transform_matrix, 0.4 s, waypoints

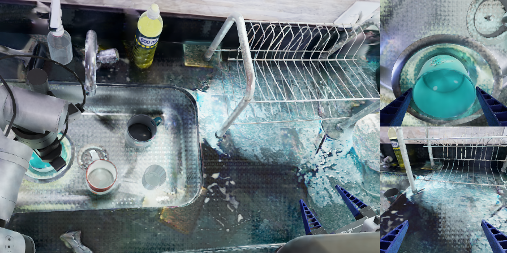R 242 -304 279, 92 29 -28, 29 -96 -4, 103. L 408 321 60, 0 -1 -100, -77 -64 0, 93. Camera 147 191 1031, 31 -24 -92, -7 -97 23
right matrix: 0.275 0.289 0.917 0.242 0.043 -0.957 0.288 -0.304 0.961 -0.040 -0.275 0.279; gripper: 0.103
left matrix: 0.644 -0.765 0.001 0.408 -0.765 -0.644 -0.006 0.321 0.005 0.003 -1.000 0.060; gripper: 0.093

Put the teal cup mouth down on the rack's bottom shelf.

right matrix: 0.376 0.306 0.875 0.256 -0.226 -0.885 0.407 -0.247 0.899 -0.351 -0.263 0.272
left matrix: 0.645 -0.765 0.000 0.407 -0.765 -0.645 0.002 0.322 -0.002 -0.001 -1.000 0.050; gripper: 0.070
